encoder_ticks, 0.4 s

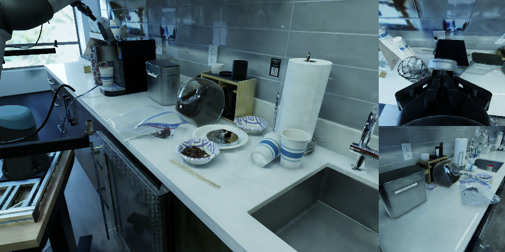R joints -105 -57 42 -109 -121 37, 211 781 450, 63 33 -71, 46 -89 -1, 2. Camera 391 -888 460, 22 89 -40, 97 -23 1
848,1396,2527,806,669,2473,2

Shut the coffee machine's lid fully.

834,1446,2394,881,677,2460,0
